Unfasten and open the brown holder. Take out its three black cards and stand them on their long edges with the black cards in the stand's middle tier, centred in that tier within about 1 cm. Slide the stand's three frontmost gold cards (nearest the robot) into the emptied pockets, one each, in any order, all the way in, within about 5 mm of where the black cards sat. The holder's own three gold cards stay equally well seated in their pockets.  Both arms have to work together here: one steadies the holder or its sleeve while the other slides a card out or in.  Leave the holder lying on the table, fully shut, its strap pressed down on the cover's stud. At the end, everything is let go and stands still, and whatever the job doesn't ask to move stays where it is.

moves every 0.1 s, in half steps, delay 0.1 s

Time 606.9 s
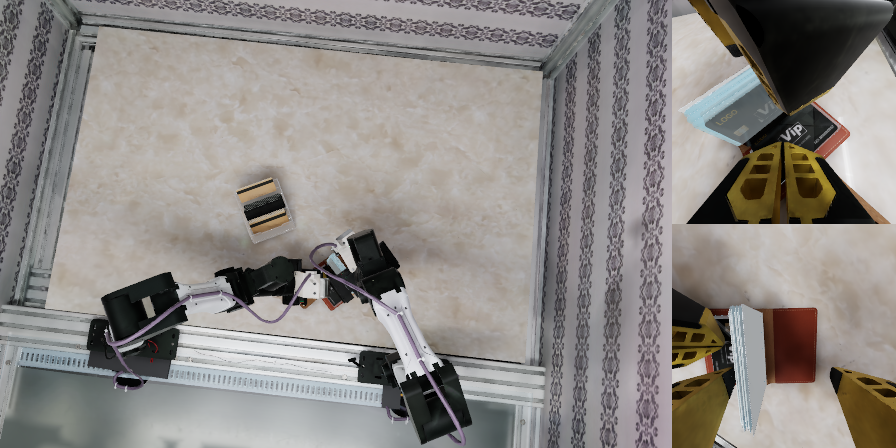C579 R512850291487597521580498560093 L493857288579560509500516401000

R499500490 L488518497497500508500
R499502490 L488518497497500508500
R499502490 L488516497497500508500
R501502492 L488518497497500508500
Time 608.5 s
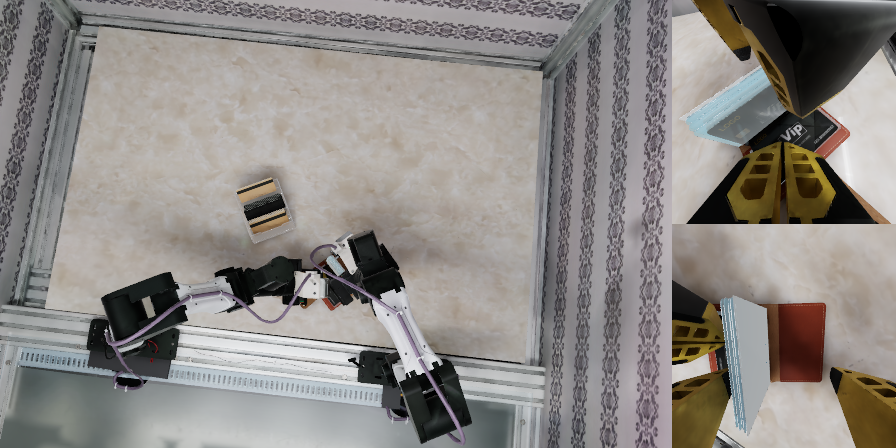C579 R511852289486597517579501561093 L493857288579560509500516401000

R503512526506496499500 L490514497499500508500
R505506528506496499500 L490514497499500508500
R509500527506498499500 L490516499497500508500
R507496527508498501500 L490514497497500506500
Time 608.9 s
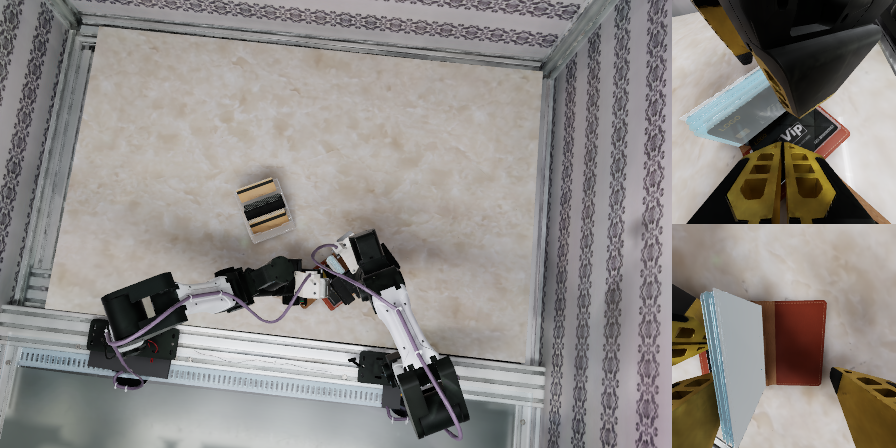C579 R512854290486598516579501561093 L493857288579560509500516401000

R510494531508498499500 L490514497497500506500
R512492533508498499500 L490516499499500508500
R510492531508498497500 L490514499499500508500
R508492531509498495500 L490514499499500508500
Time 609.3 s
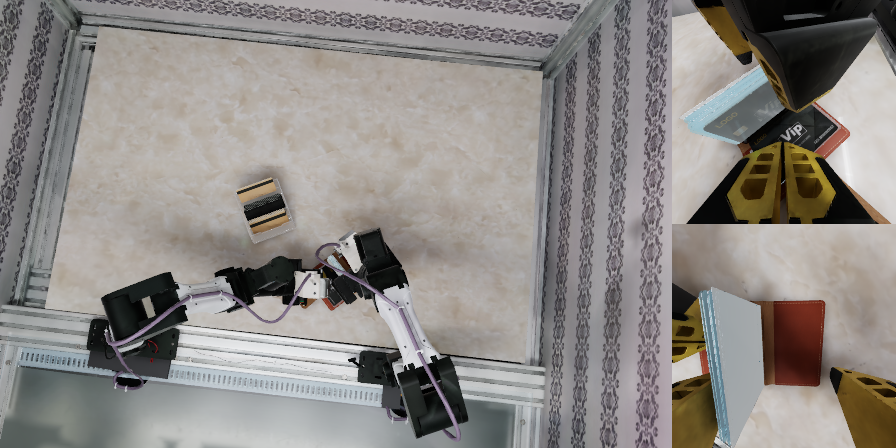C579 R513853290484597516579503562093 L493857288579560509500516401000

R508492529509498495500 L490514497497500506500
R508492529509500495500 L490514497497500506500
R508492529509500495500 L490514497497500506500
R508492529509500495500 L490514499499500508500
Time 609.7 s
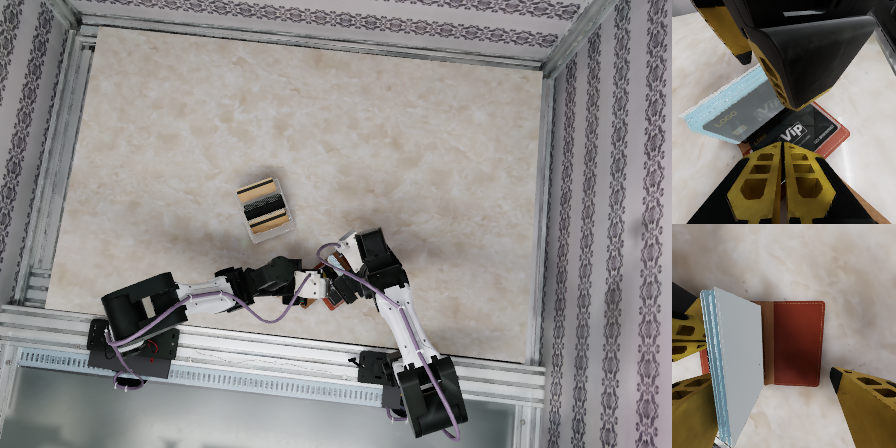C579 R513853290483597516578503562093 L493857288579560509500516401000

R508492529507500495500 L488514499499500508500
R505492528507502495500 L490514499499500506500
R505494526510504497500 L490514497497500506500
R505494522510504497500 L490514497497500506500
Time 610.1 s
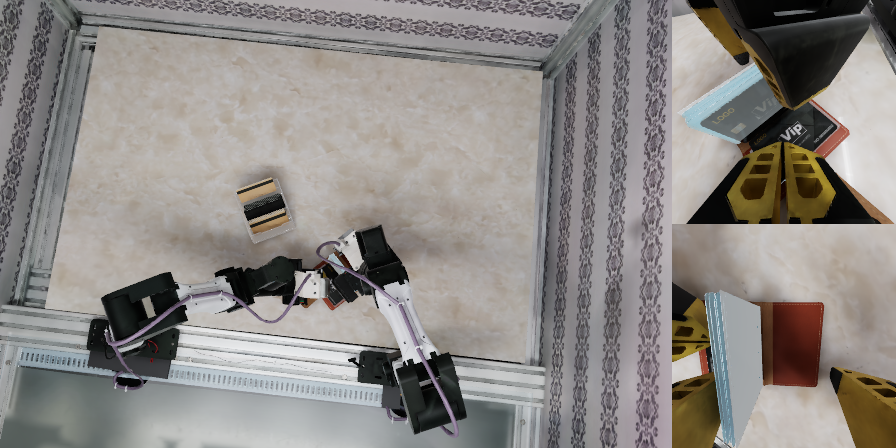C579 R513853291484598515577503564093 L493857288579560509500516401000

R505494522510504497500 L490514497497500506500
R505494522510504497500 L490514497497500506500
R504494520510504499500 L490514497499500506500
R504494520510502499500 L490514497497500506500
R502494520510502499500 L488514497497500506500
R502494518510502499500 L490514497497500506500
R504492518508504499500 L490514497497500506500
R504488518508504499500 L490514497497500506500
R506486517508502499500 L490514497499500506500
R506484517508502499500 L490514497499500506500
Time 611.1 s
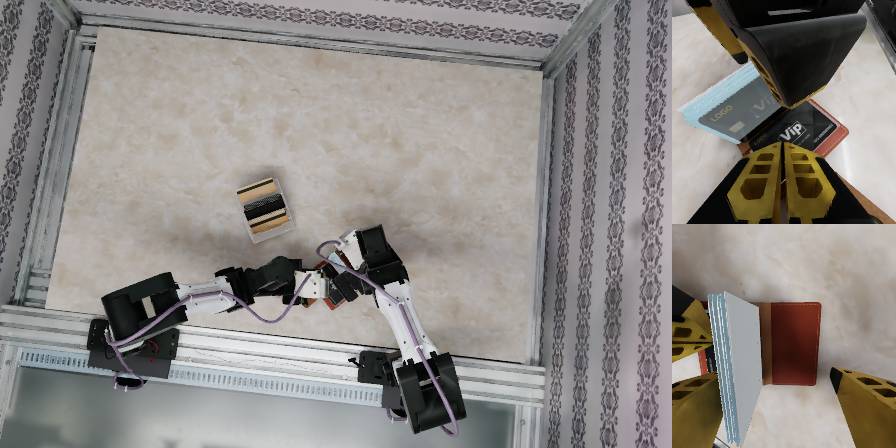C579 R513853292484598515577503563093 L493857288579560509500516401000

R504482514508502499500 L489514495497500506500
R503482510506502499500 L488514497497500506500
R498486502 L488514497497500506500
R496486498 L489514495497500506500
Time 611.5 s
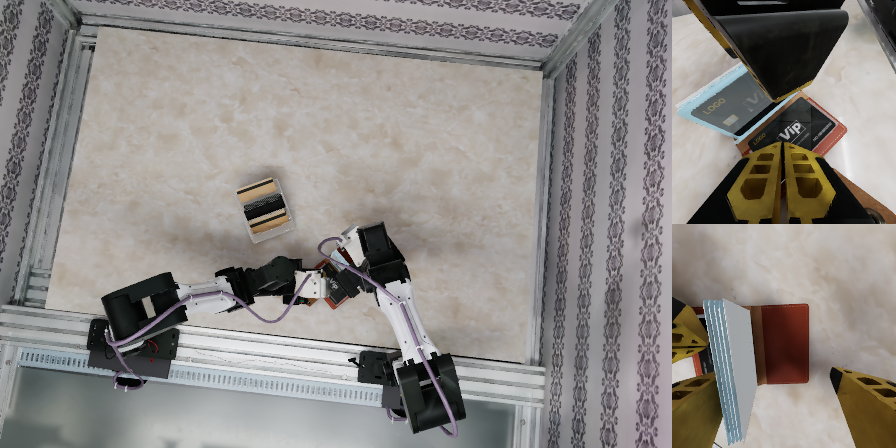C579 R515852294486597518578500562093 L493857288579560510500516401000

R496488498 L489516495497500506500
R496488498 L489516495497500506500
R496488498 L487516495497500506500
R496488498 L489514495497500506500
R496488498 L489516495497500506500
R496490498 L487516495497500506500
R495494495 L488514497497500506500
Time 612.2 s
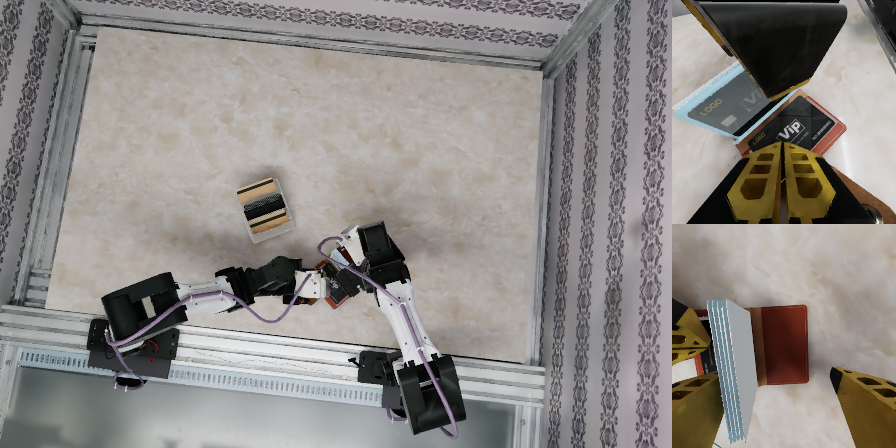C579 R515851295486597520578499562093 L493857288579560510500516401000

R497500490 L488516497497500506500
R497504490 L489516495497500506500
R497504488 L489516493497500506500
R497504488 L489514495497500506500
R497504490 L487514495497500506500
R499504490 L488514497497500506500
R499504490 L487514495497500506500
R499504490 L489514495497500506500
R499504490 L489516493497500506500
R499504490 L487514495497500506500
R499504492 L488514497497500506500
R499504492 L488514497497500506500
R497504494 L489514495497500506500
R498504496 L489514493497500506500
R498502496 L489516495497500506500
R498502496 L487514495497500506500
R498502496 L488514497497500506500
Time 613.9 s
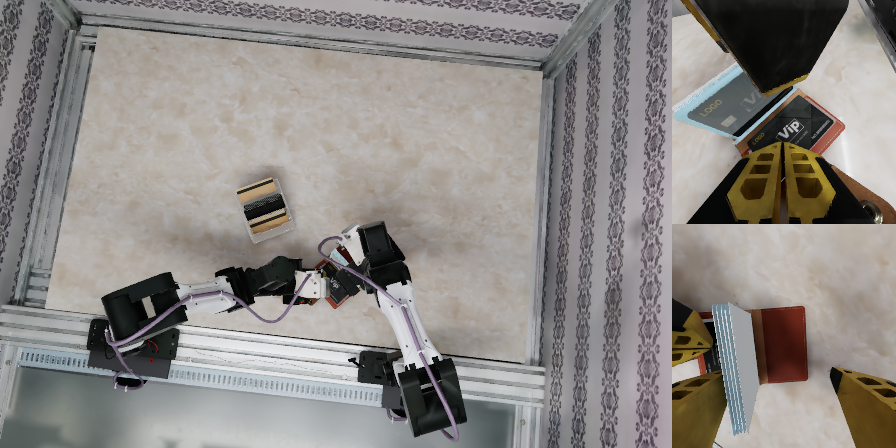C579 R514850295486597520578499562093 L493857288579560510500516401000

L489514495497500506500
L489514495497500506500
L489514495497500506500
R504502503 L487514495497500506500
R507502507 L487514495497500506500
R509500511 L487514495497500506500
R512500515 L487514495497500506500
R516502518 L489514495497500506500
R517502520 L489514495497500506500
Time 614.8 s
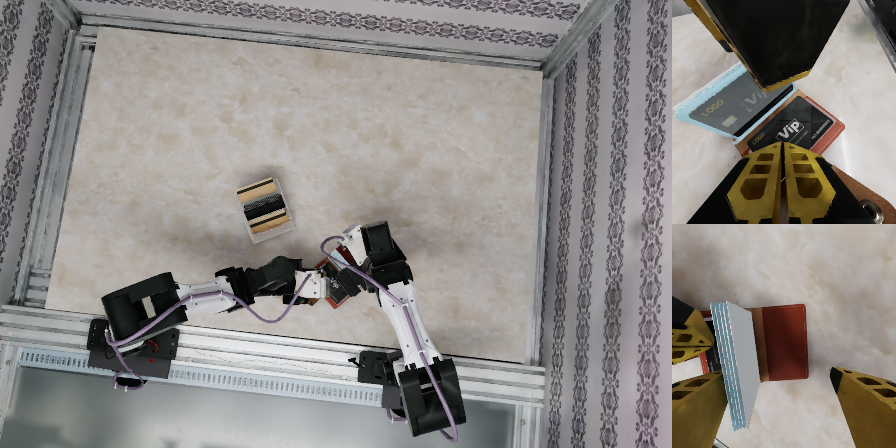C579 R515850294484597519579501562093 L493857288579560510500516401000

R517502522 L487514495497500506500
R519502526503498494500 L488514497497500506500
R524502529505500493500 L488514497497500506500
R524500529505500493500 L489516495497500506500
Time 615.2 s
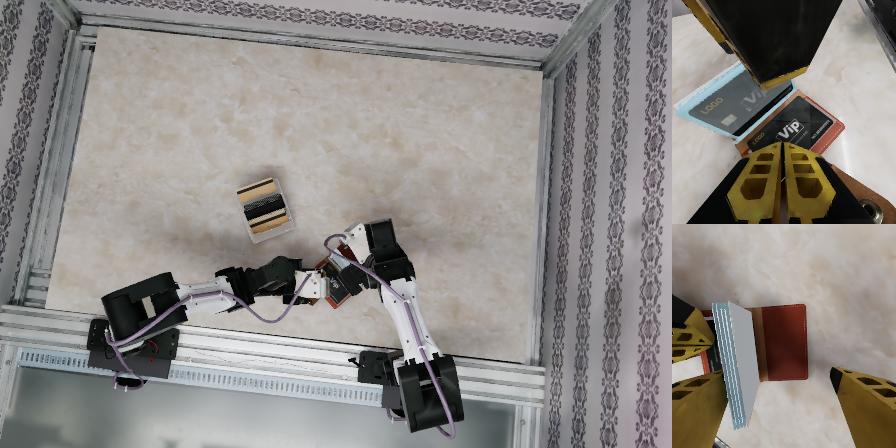C579 R515850295482597517578504562093 L493857288579560510500516401000

R523500527507500491500 L489514493497500506500
R521498528507500489500 L489514495497500506500
R521498528507502489500 L487514495497500506500
R521498526507502489500 L488514497497500506500
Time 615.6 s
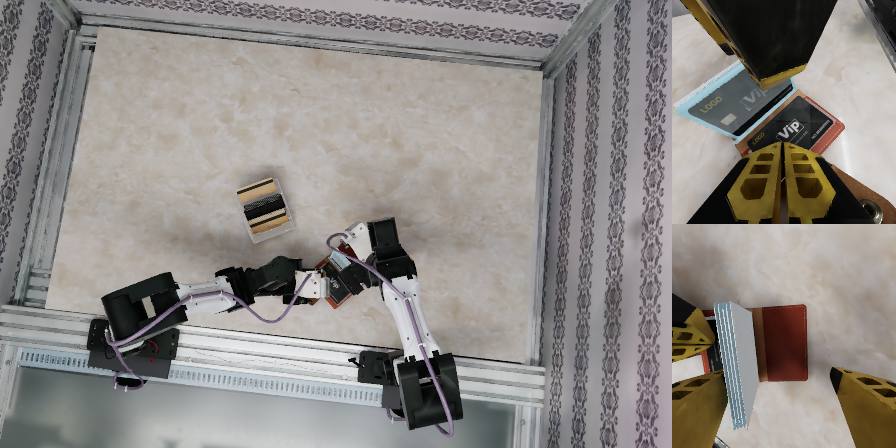C579 R515850295480597516577505563093 L493857288579560510500516401000

R521498526507504489500 L487514495497500506500
R521498526509504491500 L489514495497500506500
R519498524509504491500 L489516495497500506500
R519498524509504491500 L487516495497500506500
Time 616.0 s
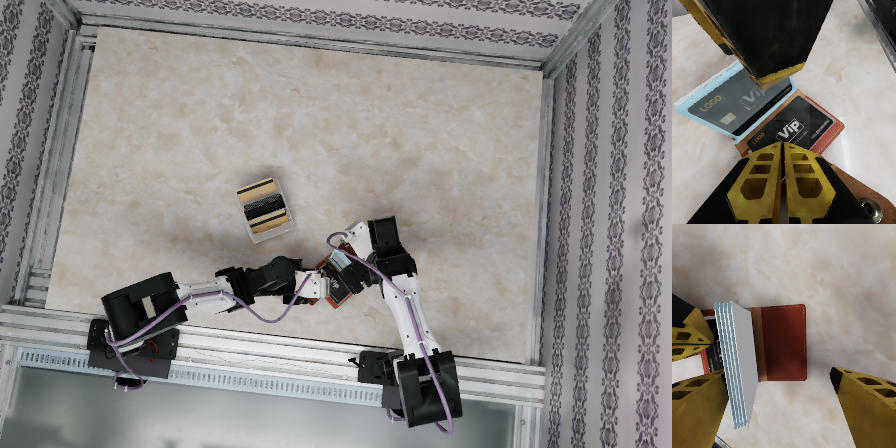C579 R516850295480597515577506563093 L493857288579560510500516401000

R517498522509504491500 L487516495497500506500
R517500522509504491500 L487514495497500506500
R517500522509504491500 L487514495497500506500
R517498522509502491500 L489514495497500506500
R508498517509502491500 L487516495497500506500
R499496510509504491500 L487516495497500506500
R493496505507504491500 L487514495497500506500
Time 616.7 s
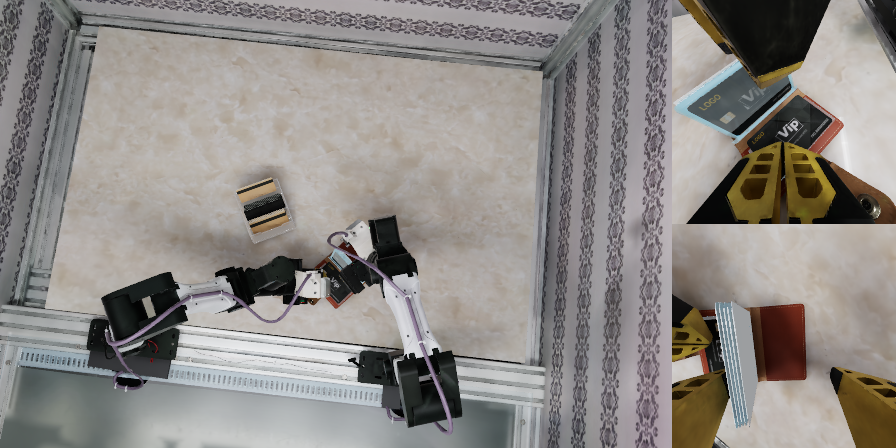C579 R516850296481597515577505564093 L493857288579560510500516401000

R486494500507504493500 L489514493497500506500
R488494501507506495500 L489514493497500506500
R488486503506504497500 L487514495497500506500
R485478506506504501500 L488514497497500506500
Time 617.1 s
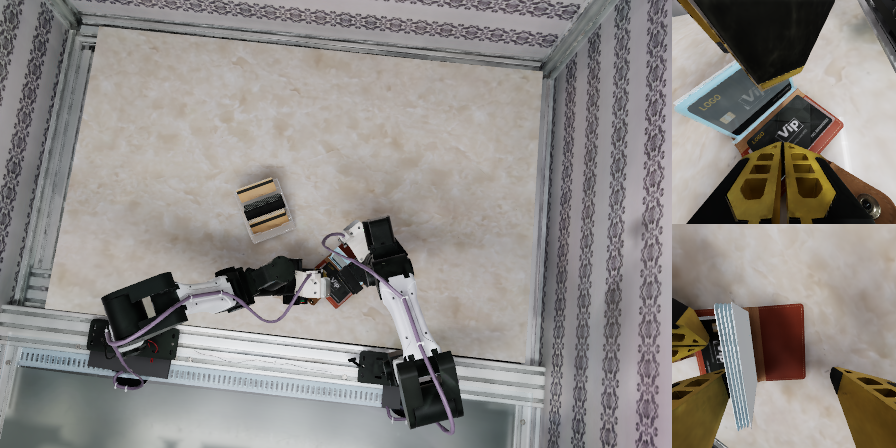C579 R516850296485597517577501563093 L493857288579560510500516401000

R483470508504504502500 L487514495497500506500
R481462510504504503500 L489514493497500506500
R483468508505504505500 L489514493497500506500
R484478500503502506500 L489514495497500506500
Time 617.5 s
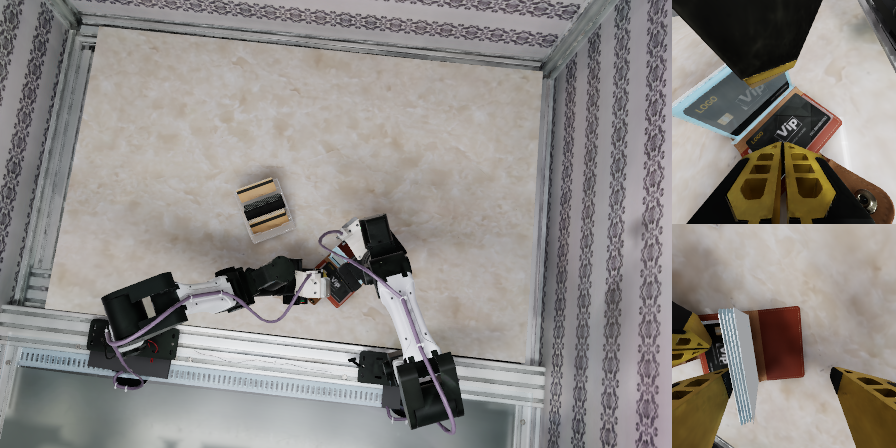C579 R515848297487597518578499563093 L493857288579560510500516401000

R485486494 L488514497497500506500
R485486494 L489514495499500506500
R485486496501502506500 L489514493499500506500
R485488494 L489514495499500506500
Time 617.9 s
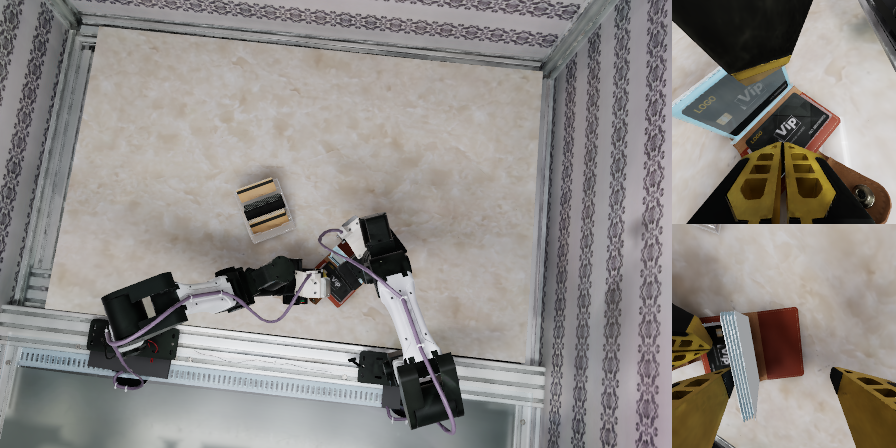C579 R515847298487597519578498563093 L493857288579560510500516401000

R485488496 L488514497497500506500
R487492493 L488514497497500506500
R491500491 L489514495499500506500
R493506491 L489514493499502506500
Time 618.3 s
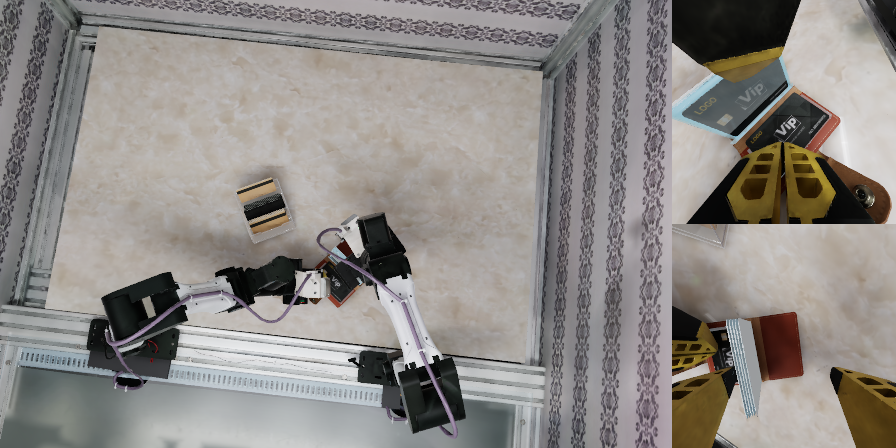C579 R514845298486597521579498561093 L493857288579560510500516401000

R495506491 L489514493499500506500
R497506490 L489514495497500506500
R497506490 L489514495497500506500
R499506492 L490514497499500506500
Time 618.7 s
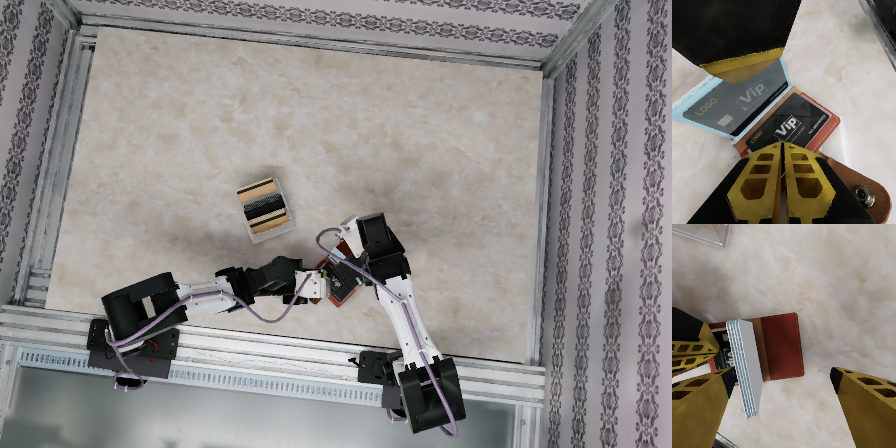C579 R514845298486597521579498561093 L493857288579560510500516401000

R499506492 L489514495499500506500
R499506492 L489514495499500506500
R499506492 L487514495499500506500
R499506494 L490514497497500506500
R499506494 L488514497499500506500
R500506496 L489514495499500506500
R500506496 L489514495499500506500
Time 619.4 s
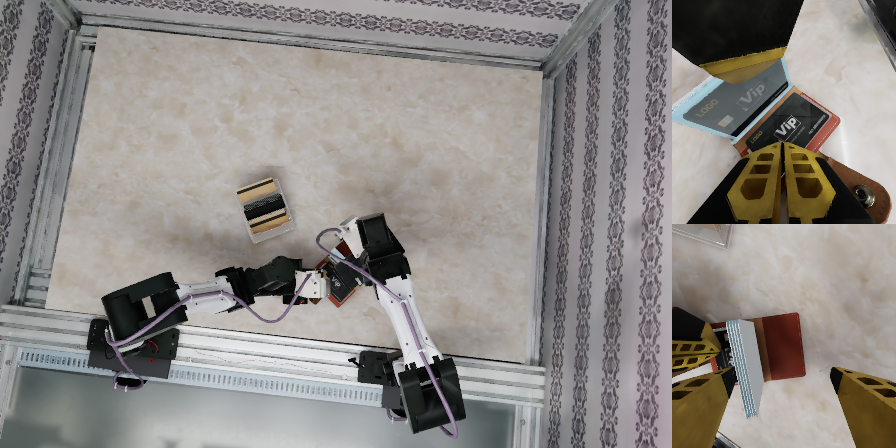C579 R514845298486597521579499561093 L493857288579560510500516401000

R502506496 L489514495499500506500
R502506496 L488514497499500506500
R502504496 L490514497499500506500
R502504496 L489514495497500506500
R506504501 L489514495497500506500
R511504507 L489514495499500506500
R514502512 L489514495499500506500
R516500516 L489514495499500506500
R519498520 L488514497499500506500
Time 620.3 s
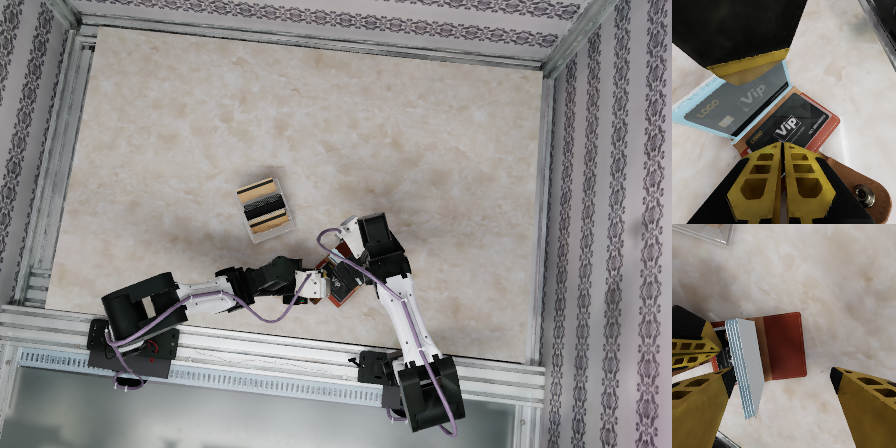C579 R514846298485597519578500562093 L493857288579560510500516401000

R521494524 L488514497499500506500
R524492529505500495500 L488514497499500506500
R526490533507500495500 L489514495497500506500
R524490531507500493500 L489514495497500506500
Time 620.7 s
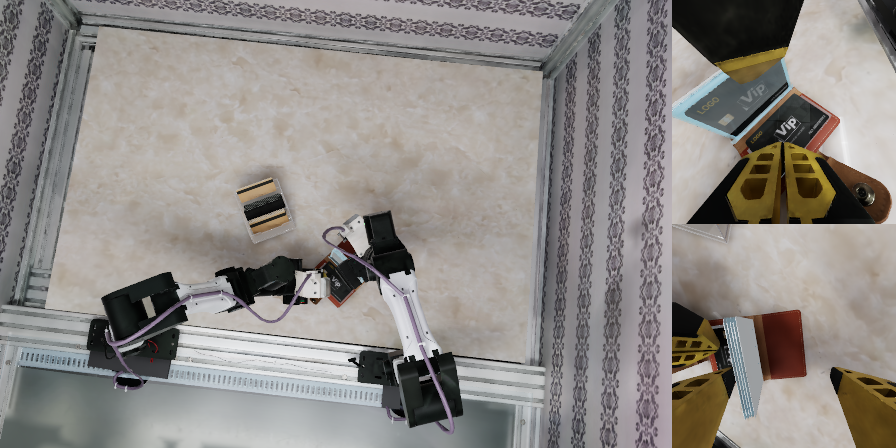C579 R515846298482597517578504563093 L493857288579560510500516401000

R528488533507502493500 L489514495499500506500
R532488534509502491500 L489514495499500506500
R530488535509504491500 L489514495499500506500
R530488535509504489500 L487514495497500506500
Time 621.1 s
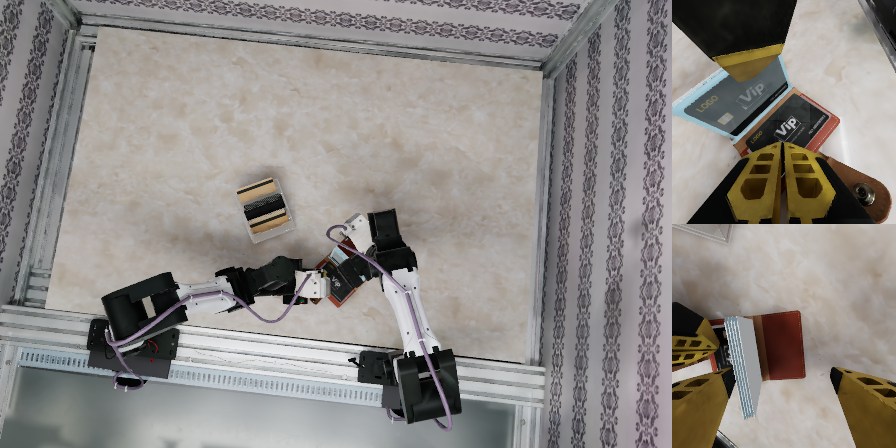C579 R515847299479597515577506564093 L493857288579560510500516401000

R530488533509504489500 L488514497499500506500
R530486531511504489500 L487514495499500506500
R528486531510504487500 L489514495499500506500
R528486529510506487500 L489514495499500506500
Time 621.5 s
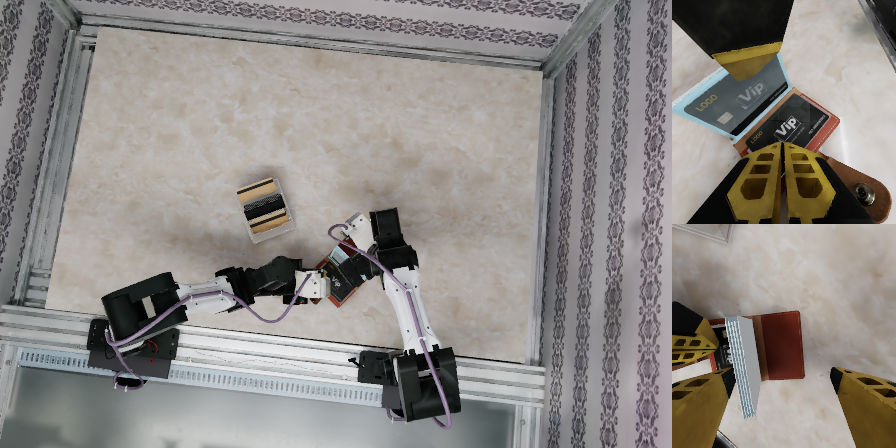C579 R515847299479597515576507564093 L493857288579560510500516401000

R528488529508506487500 L488514497499500506500
R525488527511506489500 L487514495497500506500
R521490526511504491500 L487514495497500506500
R515494522509504493500 L489514495499500506500
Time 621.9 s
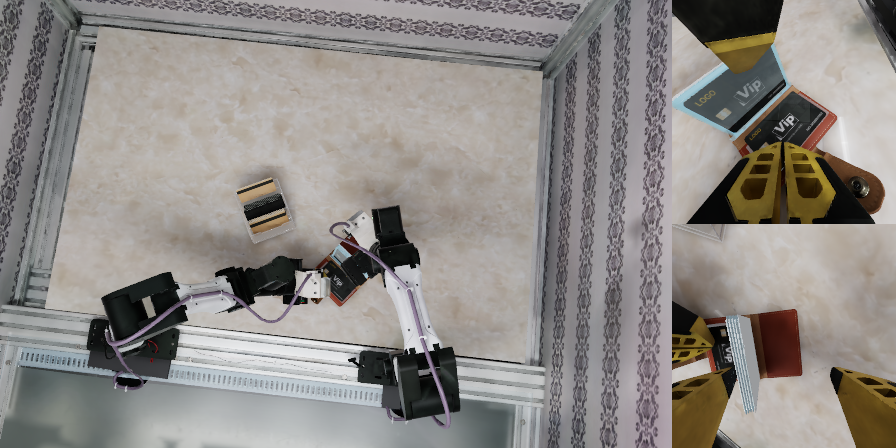C579 R517846300481597515577505564093 L493857288579560510500516401000

R513494521509504493500 L489514495499500506500
R511494521509504493500 L489514495499500506500
R511494521509504493500 L488514497499500506500
R504494514509504493500 L488514497499500506500
R497492506509504493500 L487514495499500506500
R492492503509504493500 L489514495497500506500
R488492497509504495500 L489514495499500506500
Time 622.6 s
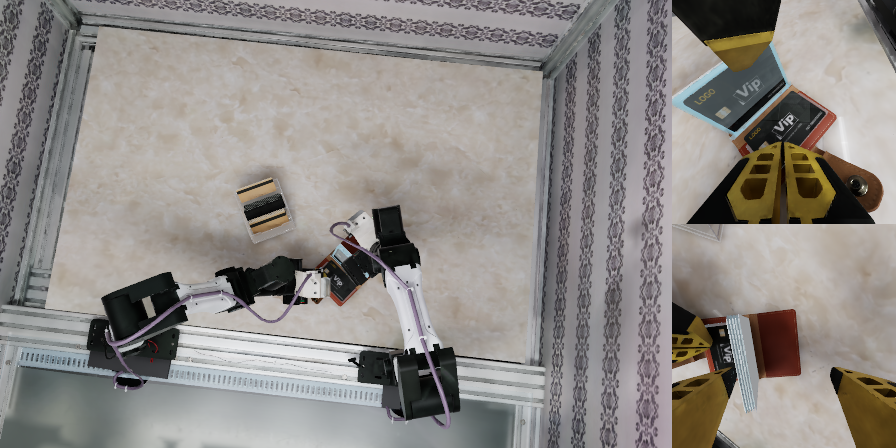C579 R518846300482597515577504564093 L493857288579560510500516401000

R485492496508504497500 L487514495499500506500
R481494490506504499500 L487514495499500506500
R476494487504504503500 L488514497499500506500
R474494485504504503500 L488514497499500506500
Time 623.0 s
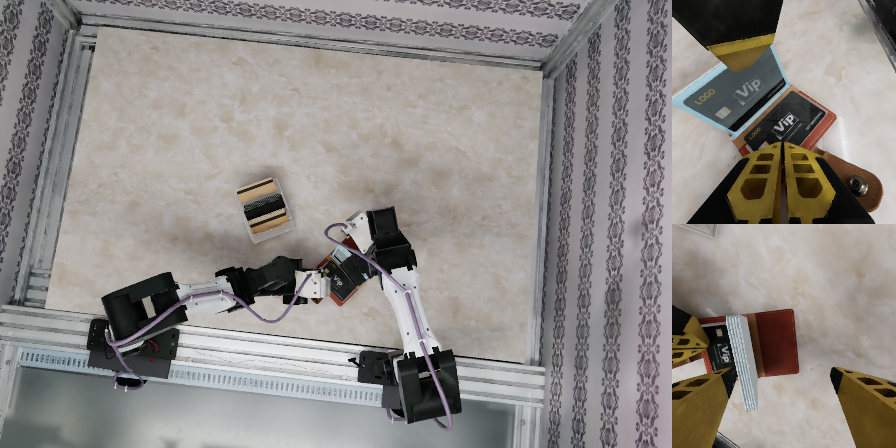C579 R517845300487598517577499563093 L493857288579560510500516401000

R474496485503504506500 L489514495499500506500
R478498485503502506500 L489514495499500506500
R480500484501502508500 L489514495499500506500
R480502484501502508500 L490514497499500506500
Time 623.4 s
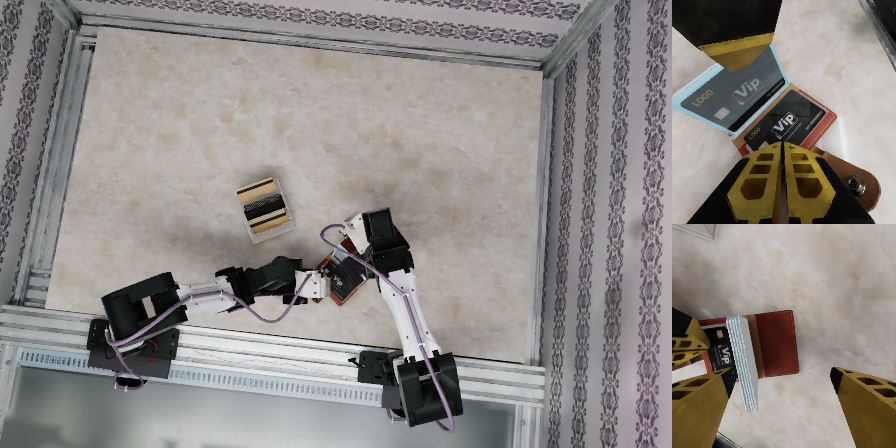C579 R517845300489598519578497563093 L493857288579561510500516401000

R480502484501500508500 L490514497499500506500
R480502484501500508500 L490514497499500506500
R480502488501500508500 L490514497499500506500
R485504492499500506500 L490514497499500506500
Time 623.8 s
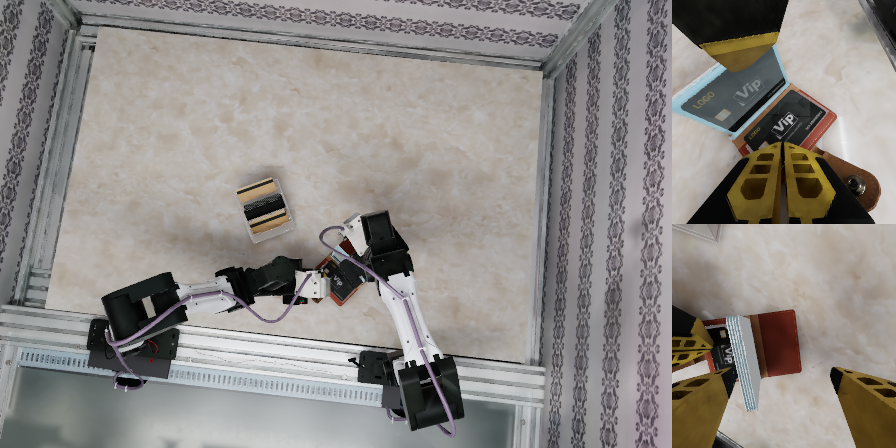C579 R516844299488597520579497562093 L493857288579561510500516401000

R487504493499498506500 L489514495499500506500
R492504497 L489514495499500506500
R494502497 L490514497499500506500
R494500497 L490514497499500506500
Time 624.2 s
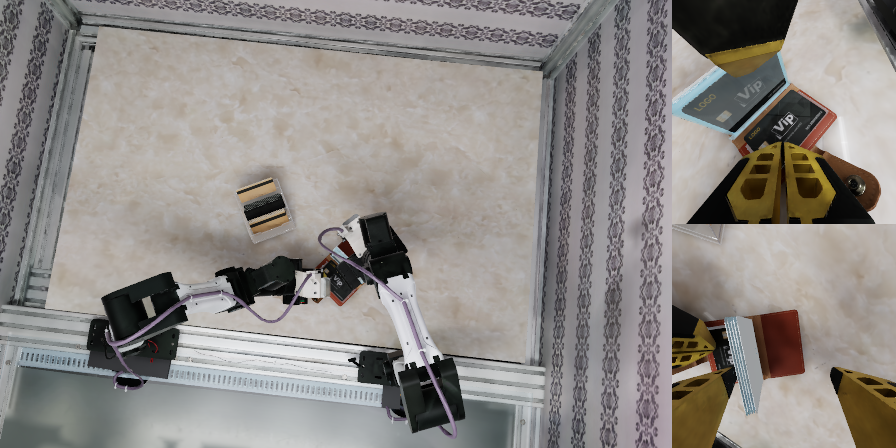C579 R515845298487597520579497561093 L493857288579561510500516401000

R494500497 L490514497499500506500
R496500497 L490514497499500506500
R496500498 L490514497499500506500
L489514495499500506500
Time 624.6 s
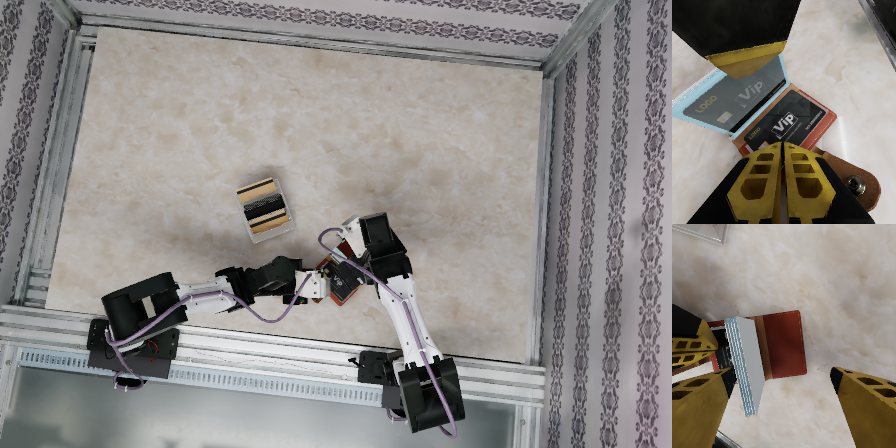C579 R515845298486597520579499562093 L493857288579561510500516401000

L489514495499500506500
L490514497499500506500
L490514497499500506500
R502484500 L490514497499500506500
R502468500 L490514497499500506500
R502468500 L489514495499500506500
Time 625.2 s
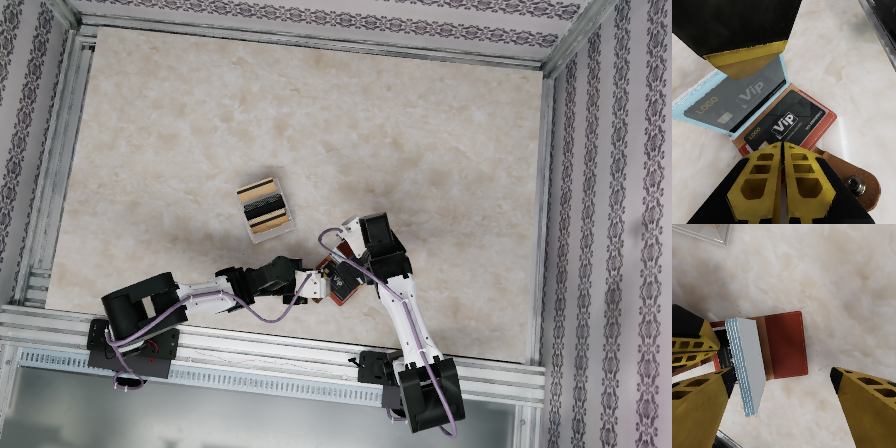C579 R514845298485597520579499562093 L493857288579561510500516401000

R500472502 L489514495499500506500
R502482500 L490514497499500506500
R502486498 L490514497499500506500
R502486498 L490514497499500506500
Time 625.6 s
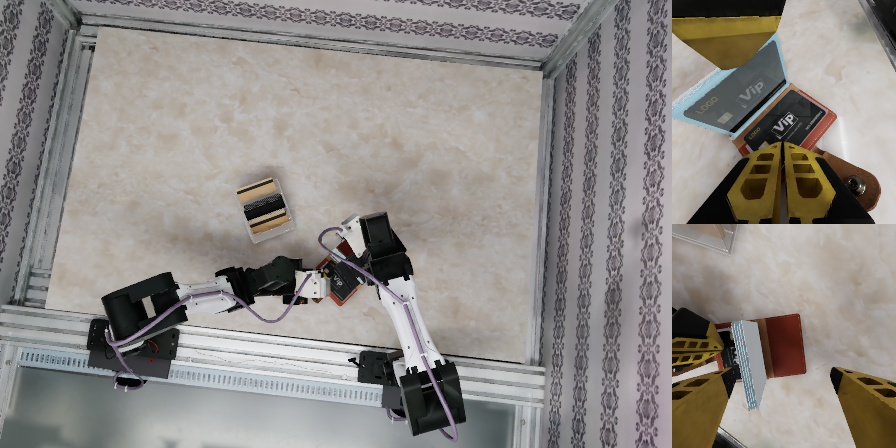C579 R514842298485597521579499562093 L493857288579561510500516401000

R502486500 L490514497499500506500
R502490500 L489514495499500506500
R502496498 L490514497499500506500
R503500496 L490514497499500506500
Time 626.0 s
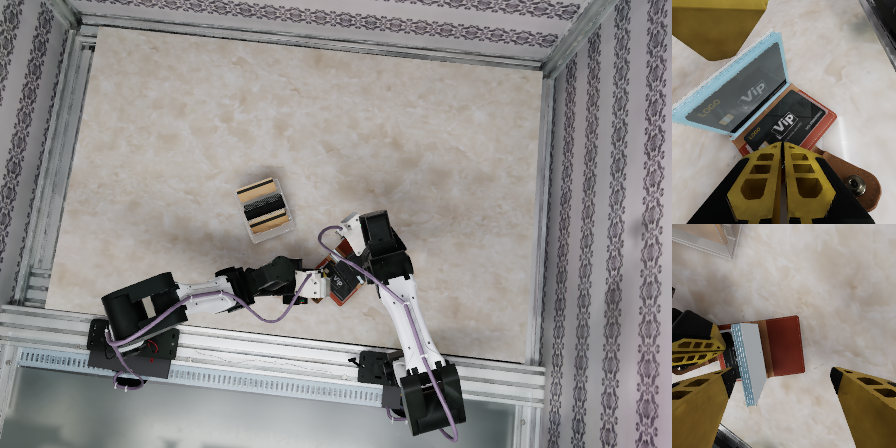C579 R514841299485597521579499562093 L493857288579561510500516401000

L490514497499500506500
L489512495
L490512497
L490514497
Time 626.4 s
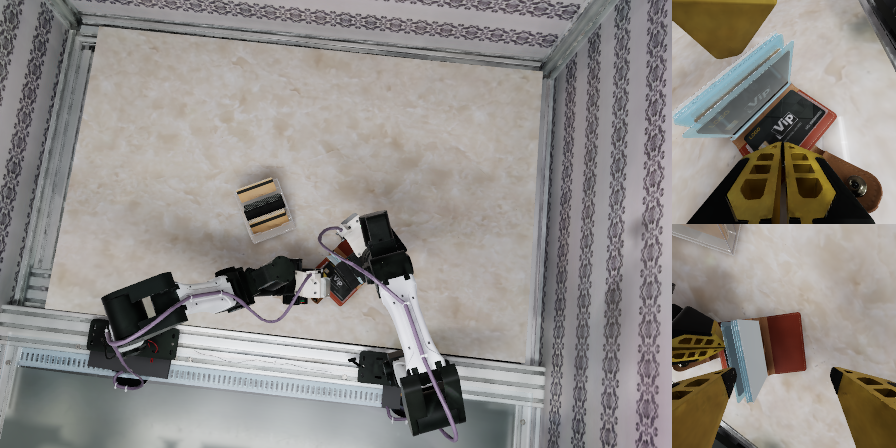C579 R514841298485597520578499562093 L493857288579561510500516401000

L490512497
L489512495
R501500492493496509495 L490512497
R500498482484490516495 L490512497
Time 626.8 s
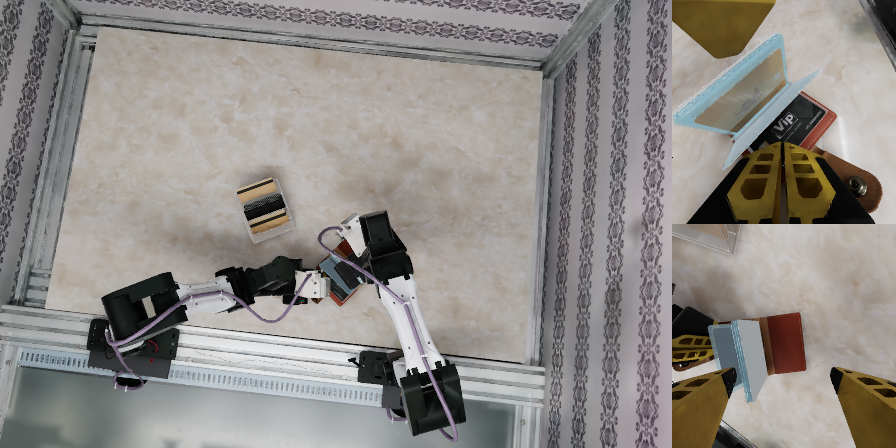C579 R514841298485597520578499562092 L493857288579561510500516401000

R499498474479486523494 L490514497
R496502470475484525494 L489512495
R492510465475482523494 L489512495
R489512461473482523494 L490512497
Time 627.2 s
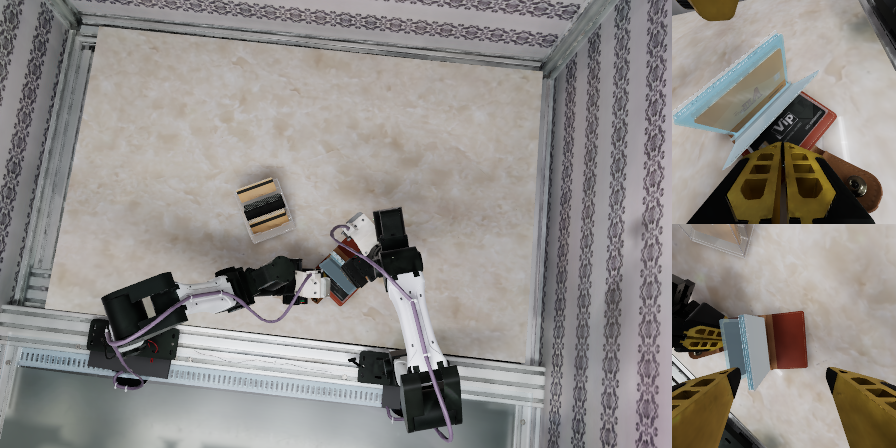C579 R516839297476596514575509565084 L493857288579561510500516401000

R487510461473484523494 L490514497
R488508465475484525494 L490512497
R488508469478488521494 L490512497
R489506473484492514494 L490512497
